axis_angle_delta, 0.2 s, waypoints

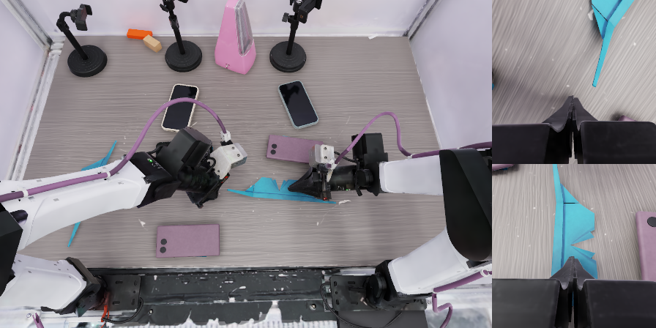R 238 -140 22, 4 95 -32, 99 -7 -8, 0. L 219 54 28, 17 -52 -84, -83 -53 16, 0. Camera 15 -13 709, 38 -1 -92, 0 -100 1

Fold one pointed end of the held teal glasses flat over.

right position: 0.0 -0.2 -0.3; rotation: -0.95 -0.31 -0.02 1.4
left position: 1.0 -0.8 1.0; rotation: -0.54 0.04 0.84 16.2
